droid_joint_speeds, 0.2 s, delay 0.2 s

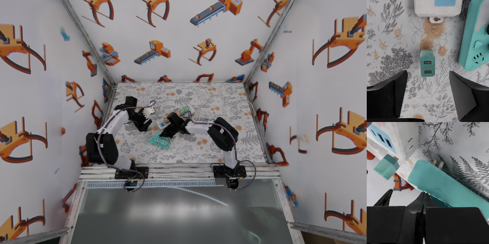R joints 53 113 68 -6 -16 102, 237 129 52, 15 64 -75, -64 -51 -57, 0. L joints -5 86 61 -50 20 51, 291 245 87, 22 -39 -89, -85 -53 2, 69. Camera -160 -4 943, 48 -2 -87, -2 -100 1

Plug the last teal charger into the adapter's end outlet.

[0.01, 0.00, 0.01, -0.01, 0.01, 0.01, 1.00, 0.01, 0.04, -0.11, 0.15, 0.01, 0.00, 0.27]
